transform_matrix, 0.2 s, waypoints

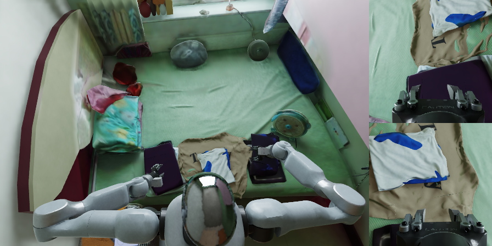R 419 -382 213, 29 28 -92, 96 -8 28, 48. L 317 206 267, 53 -28 -80, -84 -13 -52, 54. Camera -23 49 1462, 49 1 -87, -2 -100 -2
right matrix: -0.008 0.958 0.287 0.419 0.958 -0.075 0.278 -0.382 0.288 0.277 -0.917 0.213; gripper: 0.048
left matrix: -0.045 -0.844 0.534 0.317 -0.950 -0.129 -0.283 0.206 0.308 -0.520 -0.796 0.267; gripper: 0.054

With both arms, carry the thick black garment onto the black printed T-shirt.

right matrix: -0.001 0.957 0.289 0.417 0.952 -0.087 0.292 -0.376 0.305 0.276 -0.912 0.240; gripper: 0.057
left matrix: -0.033 -0.817 0.576 0.297 -0.957 -0.140 -0.254 0.209 0.288 -0.559 -0.777 0.247
